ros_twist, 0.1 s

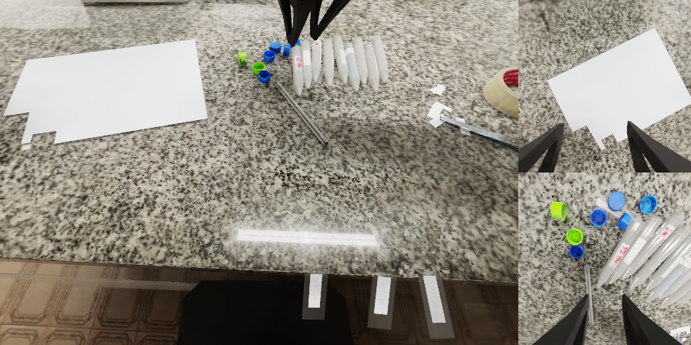R 541 -33 83, 5 3 -100, 44 -90 0, 34. L 504 332 163, 41 -8 -91, -21 -98 -1, 64. Base. Camera 220 27 258, 50 0 -87, 1 -100 1

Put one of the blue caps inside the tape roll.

right_twist: {linear: {x: 0.006, y: 0.096, z: -0.076}, angular: {x: -0.04, y: 0.11, z: 0.19}}
right_gripper: {position: 0.035}
left_twist: {linear: {x: -0.039, y: -0.026, z: -0.043}, angular: {x: 0.05, y: 0.37, z: -0.41}}
left_gripper: {position: 0.064}
cmd_vel: {linear: {x: 0.000, y: 0.000}, angular: {z: 0.00}}
